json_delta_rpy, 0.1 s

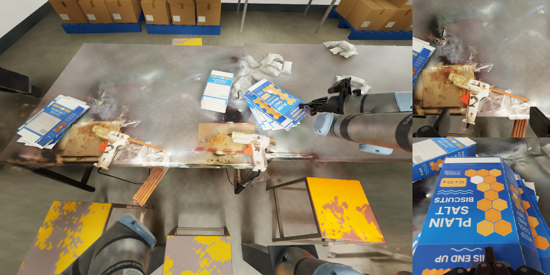R 614 -462 114, 59 45 -67, 61 -79 0, 0. L 374 364 430, 50 1 -87, 0 -100 -2, 87. Camera 132 -2 655, 51 -2 -86, -2 -100 1

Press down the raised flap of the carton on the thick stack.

{"right": {"position": {"x": 1.2, "y": 1.1, "z": 0.5}}, "left": {"grip": 0.99}}
